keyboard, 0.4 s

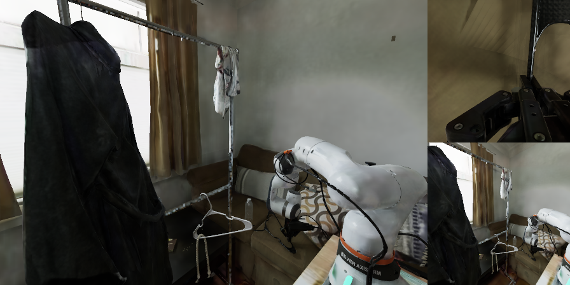R 493 842 997, 0 100 4, -100 0 -3, 6. Camera 867, 0 18 98, 100 1 0

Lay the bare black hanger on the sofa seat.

> x6
